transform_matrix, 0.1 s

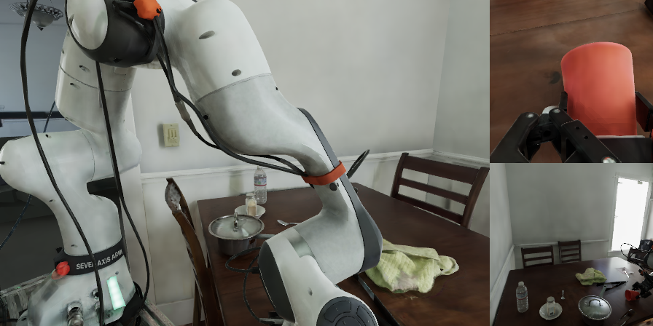R 288 -343 35, 54 55 -64, 71 -70 0, 66. Camera -137 -623 498, 68 70 -22, 71 -71 -3
matrix: 0.454 0.710 0.539 0.288 0.454 -0.704 0.546 -0.343 0.767 -0.003 -0.642 0.035; gripper: 0.066

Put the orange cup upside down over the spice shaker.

matrix: 0.454 0.711 0.537 0.289 0.458 -0.703 0.544 -0.342 0.764 -0.002 -0.645 0.039; gripper: 0.027
